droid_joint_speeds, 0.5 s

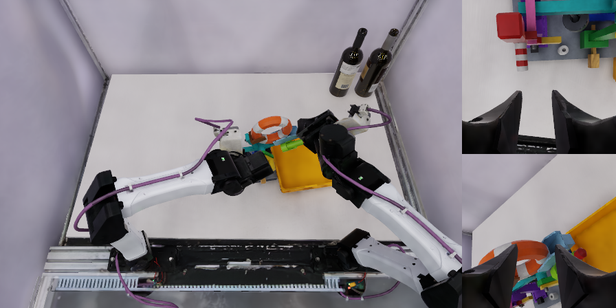R joints 34 54 48 -15 34 55, 304 -177 281, 96 -1 -29, -20 -73 -66, 41. L joints -67 93 78 -60 -41 -68, 210 36 173, 68 7 -73, 12 -99 1, 28. Camera -170 12 970, 49 3 -87, 1 -100 -3

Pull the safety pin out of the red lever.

[-0.65, 0.11, 0.33, -0.84, -0.45, -0.38, 0.50, 0.00, -0.01, -0.01, 0.02, 0.02, 0.01, 0.66]
